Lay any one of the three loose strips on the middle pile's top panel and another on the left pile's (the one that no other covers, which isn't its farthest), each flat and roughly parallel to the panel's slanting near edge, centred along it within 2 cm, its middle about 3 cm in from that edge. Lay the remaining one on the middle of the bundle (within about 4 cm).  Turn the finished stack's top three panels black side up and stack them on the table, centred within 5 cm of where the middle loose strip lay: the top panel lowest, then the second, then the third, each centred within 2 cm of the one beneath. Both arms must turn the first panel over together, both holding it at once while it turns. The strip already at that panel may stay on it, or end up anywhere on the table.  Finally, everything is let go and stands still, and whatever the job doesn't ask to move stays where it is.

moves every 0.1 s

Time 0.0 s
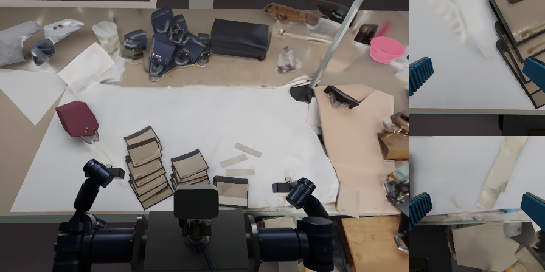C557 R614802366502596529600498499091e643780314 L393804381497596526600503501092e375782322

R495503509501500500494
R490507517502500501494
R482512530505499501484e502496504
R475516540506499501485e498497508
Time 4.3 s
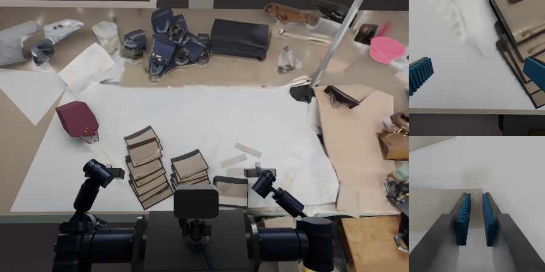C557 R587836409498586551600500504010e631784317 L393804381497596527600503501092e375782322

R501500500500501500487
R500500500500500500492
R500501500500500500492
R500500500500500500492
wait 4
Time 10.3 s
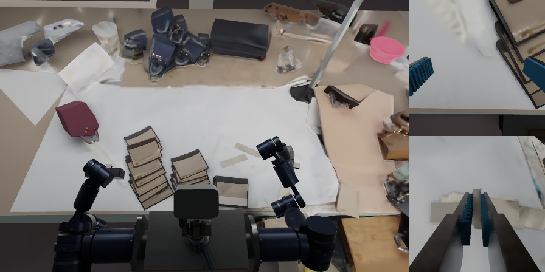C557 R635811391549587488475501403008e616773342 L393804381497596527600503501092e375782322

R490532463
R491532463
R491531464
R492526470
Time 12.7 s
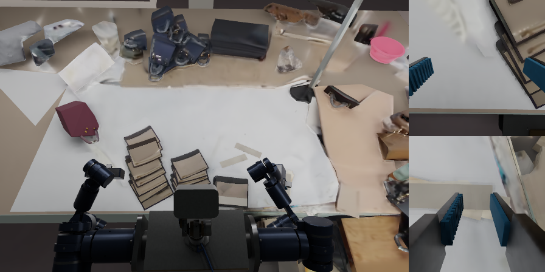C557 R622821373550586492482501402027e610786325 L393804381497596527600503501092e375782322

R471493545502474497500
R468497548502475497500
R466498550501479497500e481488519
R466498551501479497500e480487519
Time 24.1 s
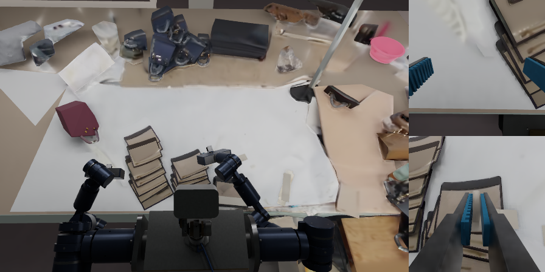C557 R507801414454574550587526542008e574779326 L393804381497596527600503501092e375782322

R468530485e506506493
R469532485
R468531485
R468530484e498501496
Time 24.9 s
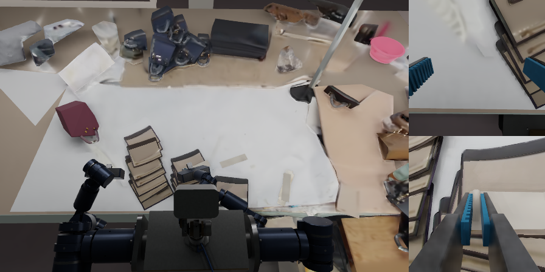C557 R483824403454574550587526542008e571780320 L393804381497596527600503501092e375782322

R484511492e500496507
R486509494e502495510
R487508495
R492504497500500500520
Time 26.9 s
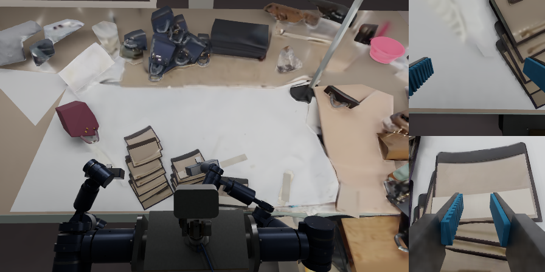C557 R501817407466582546591515540027e581775334 L393804381497596527600503501092e375782322

R561504519496501491500
R560504519496501491500
R560504520496501490500
R554510517497501491500
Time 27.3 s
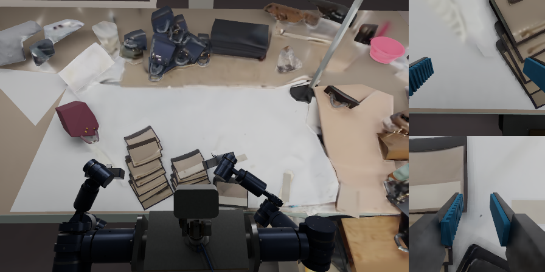C557 R526818416478588541592505538027e591774340 L393804381497596527600503501092e375782322

R547515515497502492500
R531524510498501495500
R514529505e514504498
R506518501e509502499
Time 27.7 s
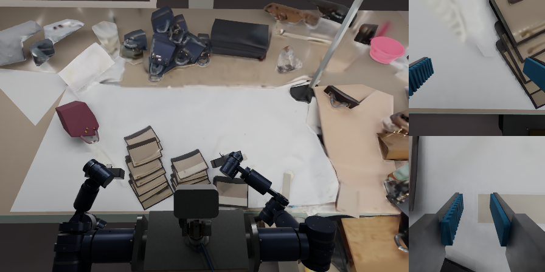C557 R537828420484590540593499538027e597774341 L393804381497596527600503501092e375782322

R502503500
hold
hold
hold
R500511500
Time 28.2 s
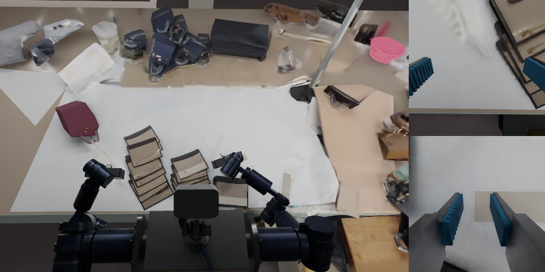C557 R538829420484591540593500537027e598774341 L393804381497596527600503501092e375782322

R500521500500501500500
R500520499
R500514499
R500507499500500500472
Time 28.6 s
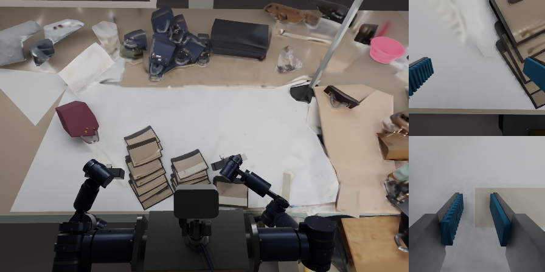C557 R538836419485590540593500537018e597776339 L393804381497596527600503501092e375782322

R500502500500500500472
R500500500500500500490
R500500500500500500492
R500500500500500500492
R500500500500500500492
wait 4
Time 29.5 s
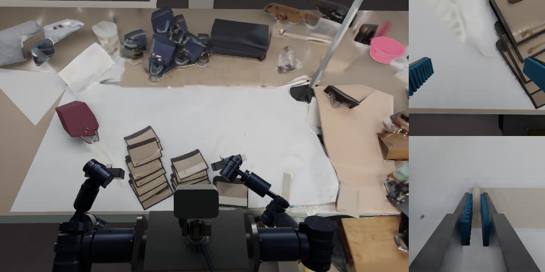C557 R538836419485590540593500537008e597776339 L393804381497596527600503501092e375782322

R497488499 L508499502502501500500
R494475498 L517498504504502499500
R491464497 L525497506505502498500
R489458496 L530497508506503498500e502499504
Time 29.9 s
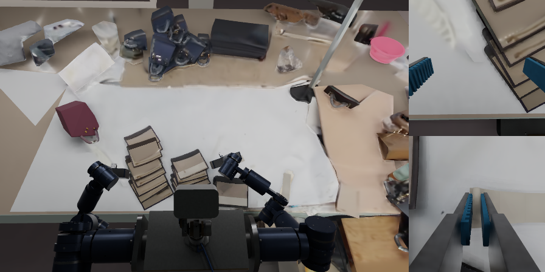C557 R535825418485591540593499537008e595773342 L402803383499595532600501499092e379783322

R489456498 L543495512510504498491e505500504
R489456501 L555494514512505497491
R487456506500507503492 L560493515513506497492
R486455509500513505492 L561493516513506497494
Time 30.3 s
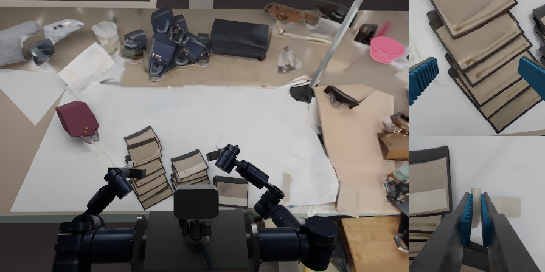C557 R530806419485590541595502530008e589765348 L425800390506587549600498491080e385785324

R486459513501522507492 L561493516513506497492
R488464516501530510492 L561492516514506496493
R488467518501531511492 L561492515514506497492
R488467521501532511492 L562492515513506497493e539511489
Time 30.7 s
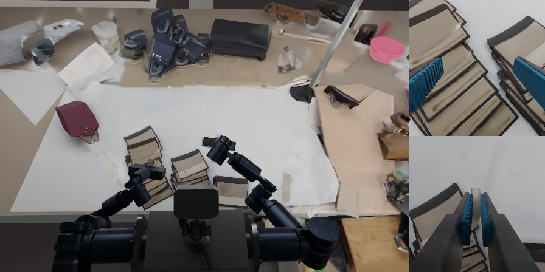C557 R525791426491588546597518485008e578755351 L452797397515575565598497481070e396787324

R490473518501526509492 L560492516513506497492e542512483
R491478515501521507492 L562492515513506496494
R495488508500511504492 L562492515514506496492
R499497502 L561493515515506496493e528505484
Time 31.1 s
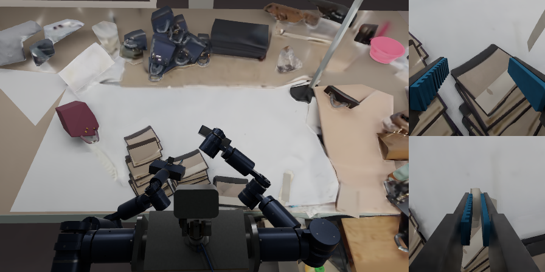C557 R522784431495587548588526461008e571747353 L478794405525559577596497471060e410790320

L562494516514507496492e533505481
L563494516513506496493
Re505497503 L560496517512505497493
Re506497504 L558497518512506498494
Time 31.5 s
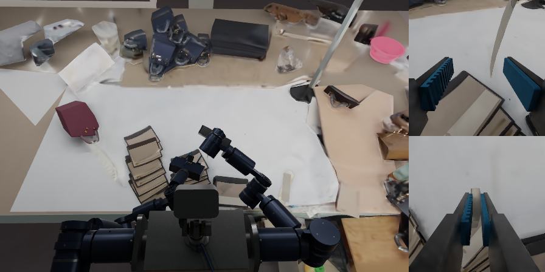C557 R522784431495588548589526461008e572746353 L505793412534542584593499463050e422789317

L544498514509505498495e530496488
L531499510507503499500e528499483
L516501504503501499500
L503501501
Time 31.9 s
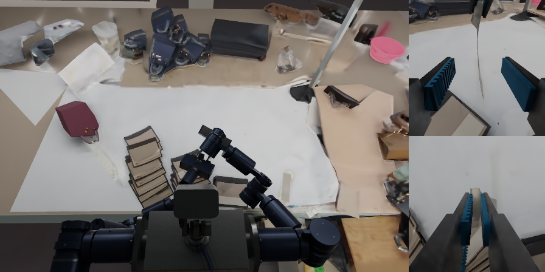C557 R522784431495588548589526461008e572746353 L516792416538534586591501459047e430788315

hold
hold
hold
hold
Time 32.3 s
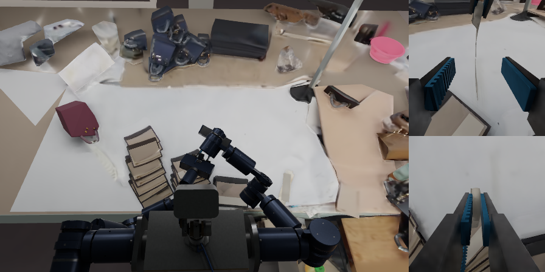C557 R522784431495588548589526461008e573746353 L516792416538534586591501459047e430788315

hold
hold
hold
hold
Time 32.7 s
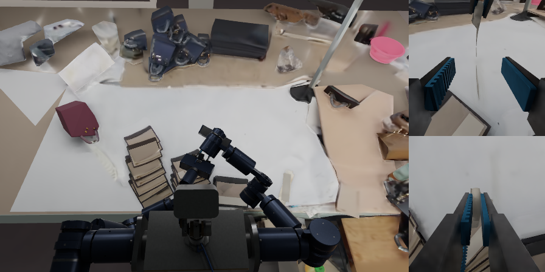C557 R522784431495588548589526461008e573746353 L516792416538534586591501459047e430788315

hold
hold
hold
hold
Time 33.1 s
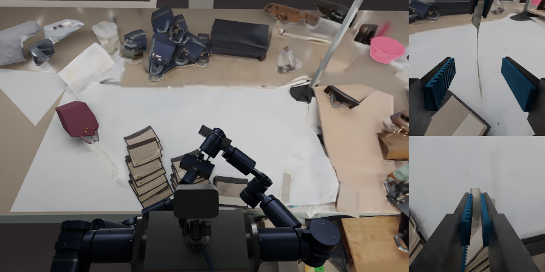C557 R522784431495588548589526461008e573746353 L516792416538534586591501459047e430788315

hold
hold
hold
hold
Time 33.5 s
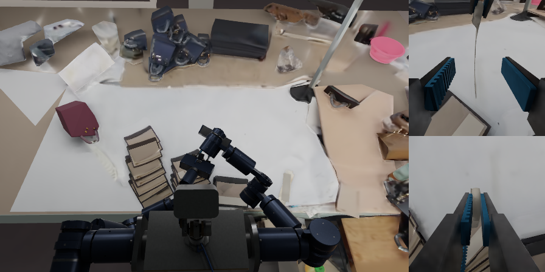C557 R522784431495588548589526461008e573746353 L516792416538534586591501459047e430788315

hold
hold
hold
hold
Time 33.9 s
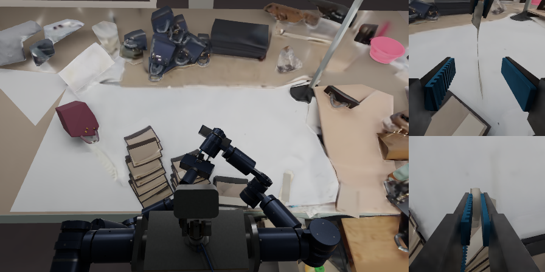C557 R522784431495588548589526461008e573746353 L516792416538534586591501459047e430788315

L504500513
L507500526
L509498528
L510499526e513486514
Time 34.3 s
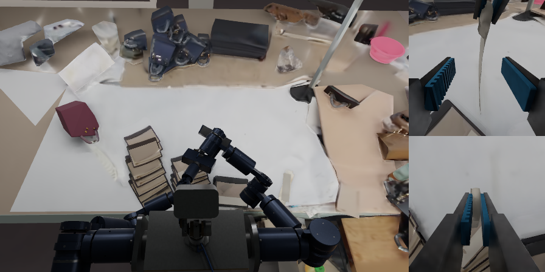C557 R522784431495588548589526461008e573746353 L518793426538534586591501459047e433784321

L510499523e512486513
L509499521
L505498512500500499460
L501498503500500499460
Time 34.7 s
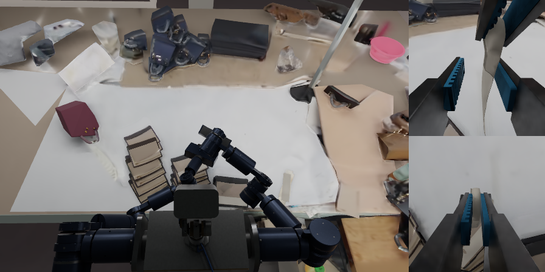C557 R522784431495588548589526461008e573746353 L521792433538534586591501459019e437779325

L500500500500500500472
L500500500500500500491
L500500500500500500493
L500500500500500500493
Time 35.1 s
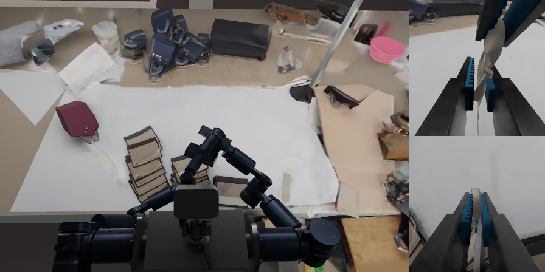C557 R522784431495588548589526461008e573746353 L521792433538534586591501459008e437779325

L500500500500500500493
hold
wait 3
R500500500500500500514
R499500500500500500512
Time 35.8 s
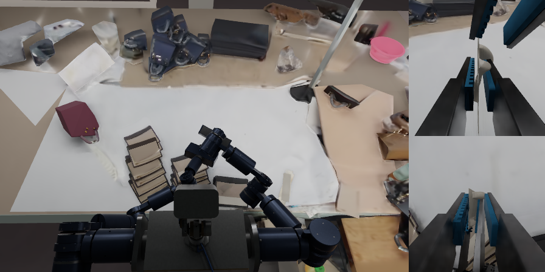C557 R522784431495588548589526461018e573746353 L521792433538534586591501459008e437779325

hold
hold
hold
hold
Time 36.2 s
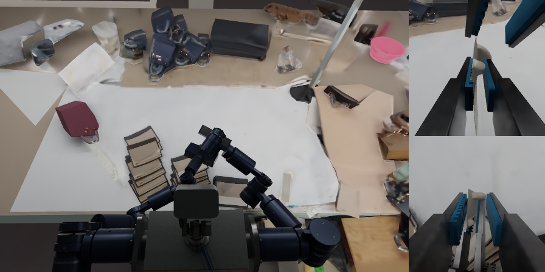C557 R522784431495588548589526461020e574746354 L521792433538534586591501459008e437779325

R514494496
R527489492499499499500
R541507490492494498500
R551524488486489497500
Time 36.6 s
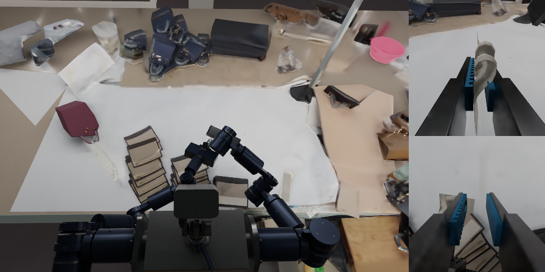C557 R535784428494591541592521466020e582750355 L521792433538534586591501459008e436779325

R553532487486490497505 L486500506500495500493
R551535486487491497505 L471500512500489500493
R536542476487490497500 L461500514500488500493
R521548467487490497500 L456501514500488500493e486504505
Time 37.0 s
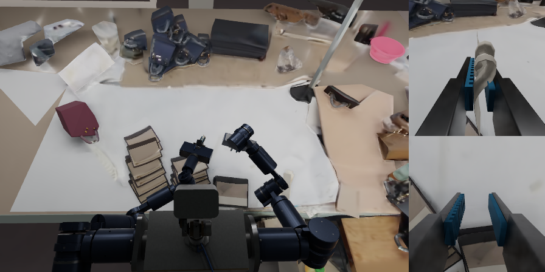C557 R554801419495598521597510478024e594757355 L508792438525534591596500473008e436780325

R507551462486490497500 L447503511500481500493e492502504
R497549461487491498500 L443502508500476501493
R495543470490492498505 L441502506500477501493
R497538479492494498505 L440502504500479500493
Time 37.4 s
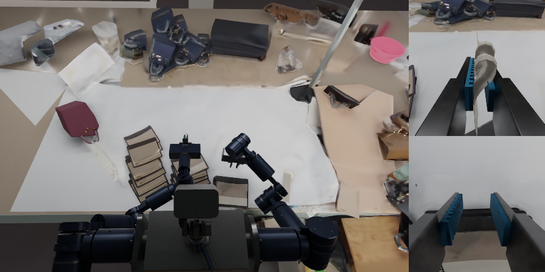C557 R554821406497600503599503490028e594764349 L483792441494534594600500506008e435780325

R498534486496497499500e493513488 L441503504500479500493
R498533491e496516486 L442503504500480500493e491495514
R499531495 L451502503500484501493e488494517
R500527497 L461499504500487501493
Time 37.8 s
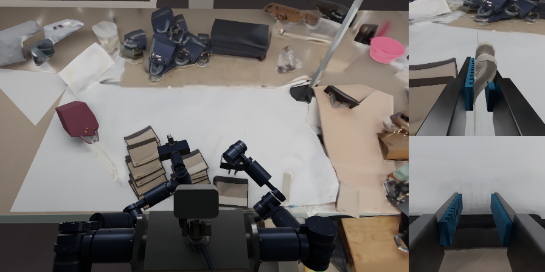C557 R553834402497600501600503491029e592769345 L460794442469534589594501533008e432779328

R500515499 L474500502500491500493
R500504499 L484500501500494500493
L493500500
Le495498505
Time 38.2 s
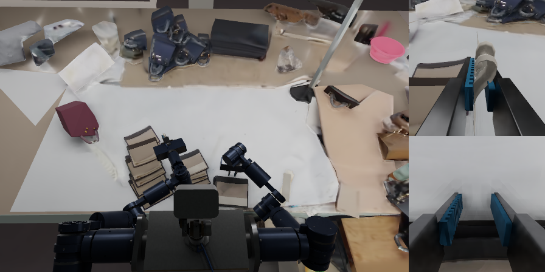C557 R553837402497600501600503491029e592770344 L454794442462534586592501540008e432778330

Le495499505
hold
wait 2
R500501501
hold
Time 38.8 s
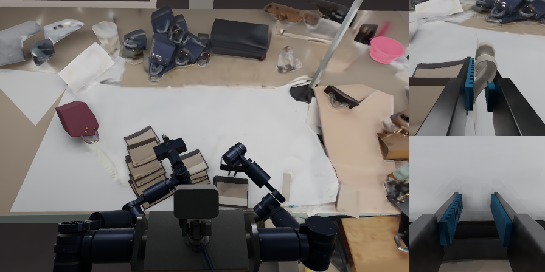C557 R553837402497600501600503491029e592770344 L454794442462534586592500540008e431778331

R500501500
R500502500
R500502500
R500502500
R500502500
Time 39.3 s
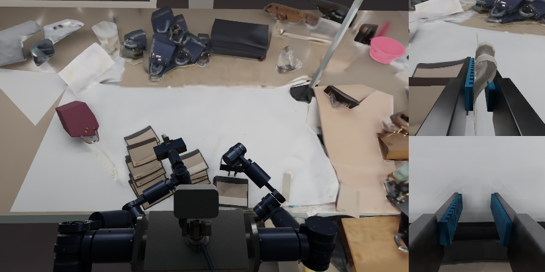C557 R553838402497600501600503491029e592770344 L454794442462534586592500540008e431778331

R500502500
hold
R500500500
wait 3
R500493500500500500521 L492507497501500499493
R500485500500500501521 L485513494501500497493
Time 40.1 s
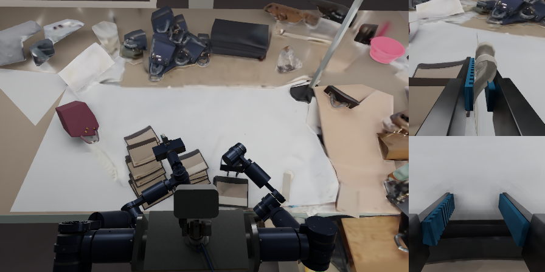C557 R553836401498600501600502492048e592770344 L452795441462534586592499540008e428780329

R499488496500500501530 L475521490502500495493
R498493492500500501525 L467528486503500494493
R499497495500500501508 L464531484502500494493
L463531484502500493493
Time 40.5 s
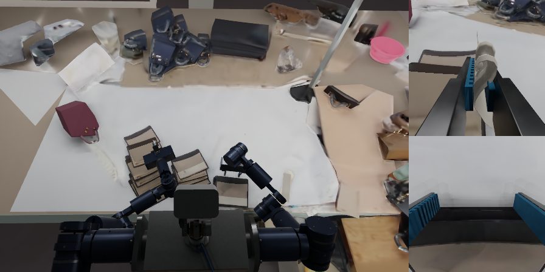C557 R553833400496600501600504492076e593771344 L438807435466534588591488540008e415789320

L463531484503500493493
L464532484503500494493
L464531485502500494493
L464530485502500494493
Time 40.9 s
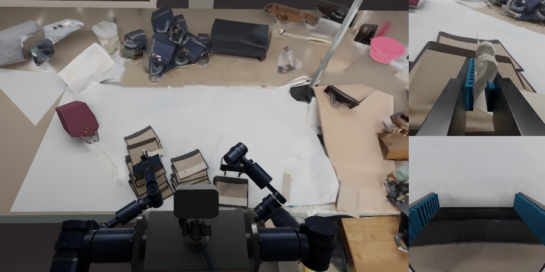C557 R553833400496600501600504492076e593771344 L423820428469533589589476539008e400794309

L473522488502501496493
L481514492501501498493
L485511494501500498493
L486509494
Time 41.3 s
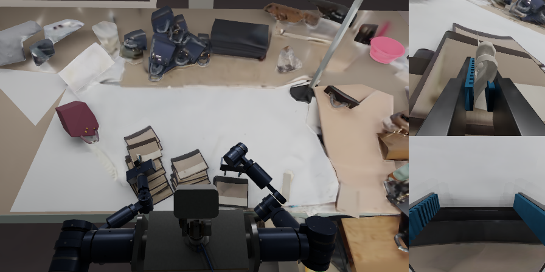C557 R553833400496600501600504492076e593771344 L415826425471532590588472538008e391795304

L492504497500500499538
L498501499500500500538
L500500500500500500523
hold
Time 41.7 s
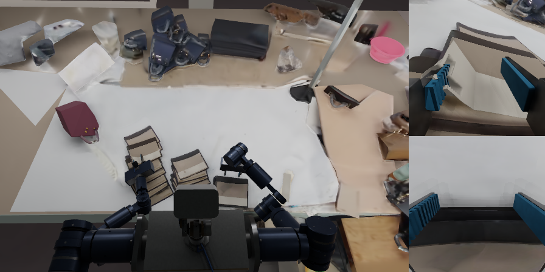C557 R553833400496600501600504492076e593771344 L413827424472532590588471538046e390795303

hold
hold
hold
hold
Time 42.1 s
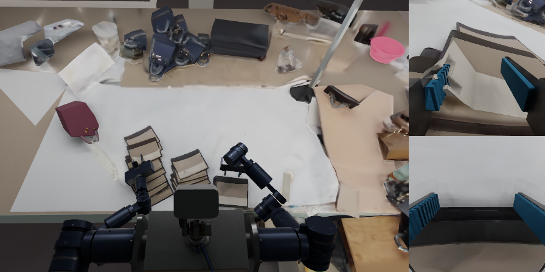C557 R553833400496600501600504492076e593771344 L413827424472532590588471538046e390795303

hold
hold
hold
hold
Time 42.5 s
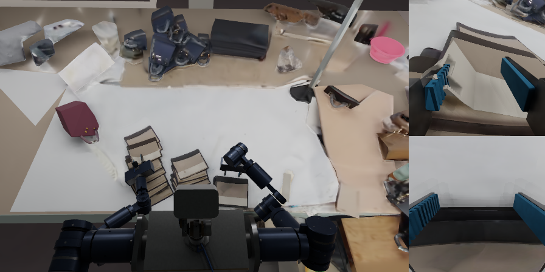C557 R553833400496600501600504492076e593771344 L413827424472532590588471538046e390795303

hold
hold
hold
hold
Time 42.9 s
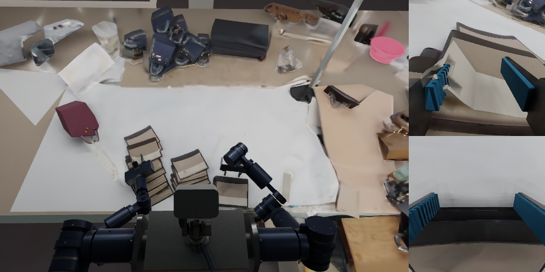C557 R553833400496600501600504492076e593771344 L413827424472532590588471538046e390795303

hold
hold
hold
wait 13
R499500494 L489495494
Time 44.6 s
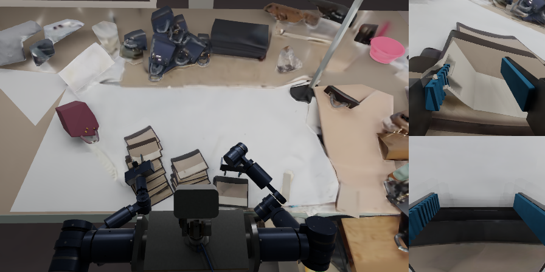C557 R553833399496600501600504492076e594772343 L413826424472532590588471538046e388794302

R499501487 L478490489
R499501484 L478484486493507503500
R498500484 L482477484486514505500
R498501484 L490470478481518504505
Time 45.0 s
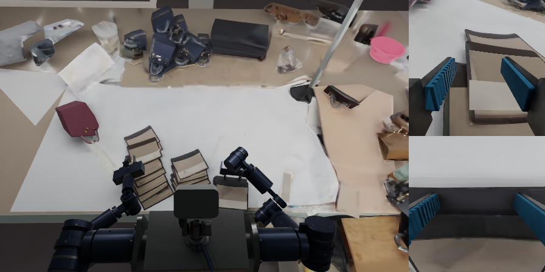C557 R552833393496600501600504492076e594775339 L405818417483545588594481528047e372789299

R499501484 L496465474477522506505
R499500484 L506470470476523507500
R499500484 L513476468476523508500
R498501485 L519480466476523507500
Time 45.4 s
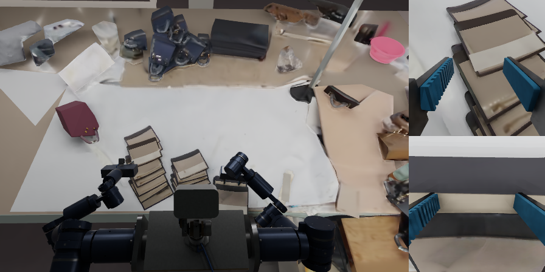C557 R551833386496600501600504492076e595779335 L409806404504573568600496498050e353773312

R498501487 L521480464477522507500
R500500493 L517483474483516505505
L511489482489511503505
L505493493495506502500
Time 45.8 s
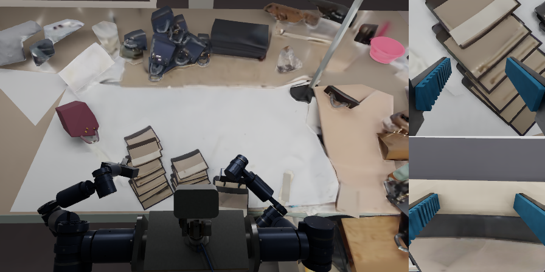C557 R551833383496600501600504492076e595780333 L415801393512587548597500476055e350761325

L501498499
Le503504499
Le503504499
hold
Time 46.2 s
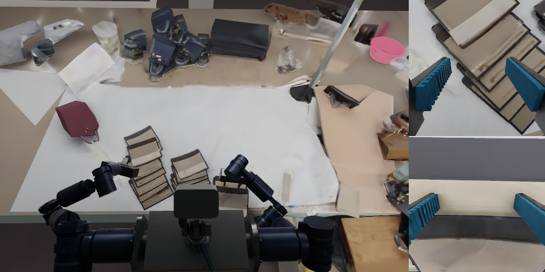C557 R551833383496600501600504492076e595780333 L415800393512587547597500475055e351761326

hold
hold
hold
R500484500 L516499502496501490500
R500469500 L533499504492502481500
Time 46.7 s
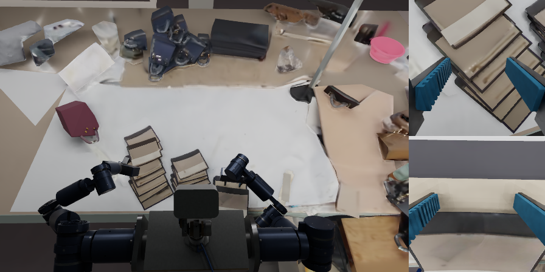C557 R552829383497600501600503492076e596780333 L419800394521588543596490475055e351762326

R499472492510490497492 L548498505488503472500
R498480483521481494492 L558498506486504466500
R497485470525477493493 L560497501485504464500
R497486463526475493495 L558497495484503465500
